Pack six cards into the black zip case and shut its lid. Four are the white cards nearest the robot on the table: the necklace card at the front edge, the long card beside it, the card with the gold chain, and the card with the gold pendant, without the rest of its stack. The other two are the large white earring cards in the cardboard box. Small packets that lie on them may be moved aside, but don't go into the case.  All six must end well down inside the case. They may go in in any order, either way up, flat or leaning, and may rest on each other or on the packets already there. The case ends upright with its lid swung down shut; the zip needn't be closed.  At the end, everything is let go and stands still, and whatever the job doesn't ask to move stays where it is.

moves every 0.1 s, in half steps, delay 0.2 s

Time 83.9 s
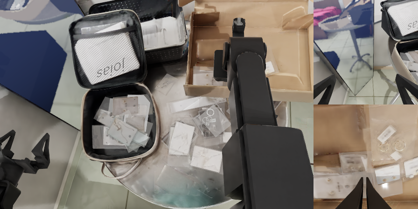C571 R528662320502598517599499490005e525586238 L392662287510538592599501488099e367658169

hold
hold
R497500505502500500500
R493500509504500501500
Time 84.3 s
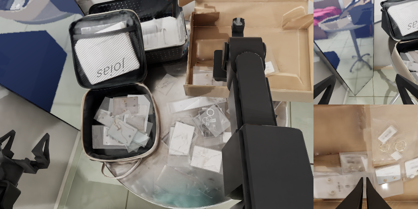C571 R528662320502598517600499490005e525586239 L392662287510538592599501488099e367658169

R491500509506500501500
R493500509
R495500507504500499500
R493500511
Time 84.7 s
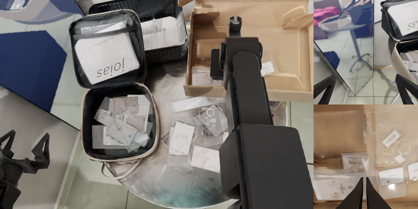C571 R526662322502598520600500491005e524586239 L392662287510538592599501488099e367658169

R497500508504502499500
R495500511506502499500
R499498508506502499500
R499500508506502499500
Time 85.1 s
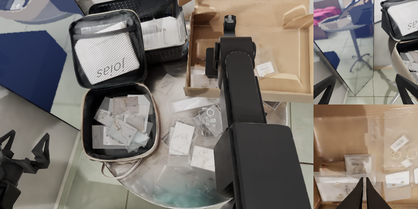C571 R524662324503597524600500491005e522587239 L392662287510538592599501488099e367658169

R495498509
R493498509504500499500
R492498511506500501500
R495500509506500501500
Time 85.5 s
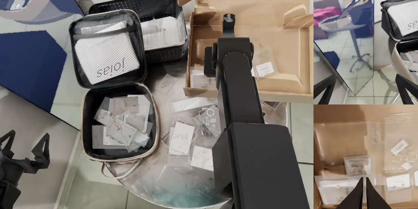C571 R522662326503596527600499491005e522587240 L392662287510538592599501488099e367658169

R497500508504502499500
R495500509504502499500
R491500509506502499500
R497500508506502499500
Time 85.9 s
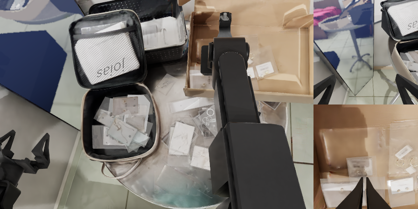C571 R520661328503595530600500492005e521587240 L392662287510538592599501488099e367658169

R503502504
R504500499
R506496501
R505492503
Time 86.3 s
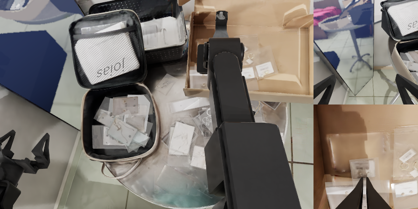C571 R519661329504594533600499491005e520588240 L392662287510538592599501488099e367658169

R507484509502502500500
R508476513504502499500
R508466517506502499500
R511458521508502499500
